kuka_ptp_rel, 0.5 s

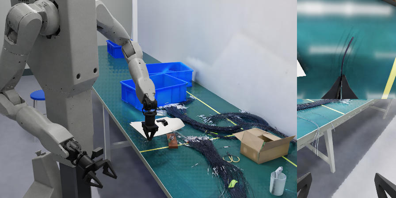R joints 27 -4 -2 99 -2 -4 0, 452 -263 116, 93 -3 -37, -1 -100 3, 89. L joints -3 56 -45 -101 132 -2 -58, 302 304 26, 1 -3 -100, 81 -59 3, 2. Torso joints -126. Base. Camera 1238 -1206 915, -50 80 -34, 85 53 0

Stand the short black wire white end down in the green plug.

L: PTP_REL {A1 -2.75, A2 5.71, A3 -1.86, A4 -9.39, A5 -14.88, A6 -7.33, A7 5.86}
L: GRIP(0.0)
